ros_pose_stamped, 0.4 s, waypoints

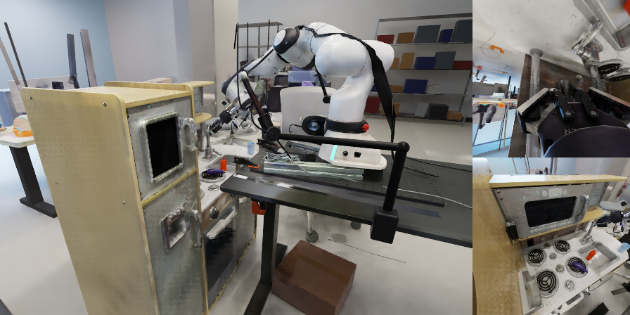R 738 -255 131, 59 45 -67, -60 80 1, 29. Camera -58 940 523, 43 -83 -36, -89 -46 -1
pose: {position: {x: 0.7377, y: -0.2546, z: 0.1315}, orientation: {x: -0.288, y: 0.869, z: 0.131, w: 0.381}}
gripper: {position: 0.0289}

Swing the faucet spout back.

pose: {position: {x: 0.7442, y: -0.2570, z: 0.1279}, orientation: {x: -0.283, y: 0.870, z: 0.125, w: 0.384}}
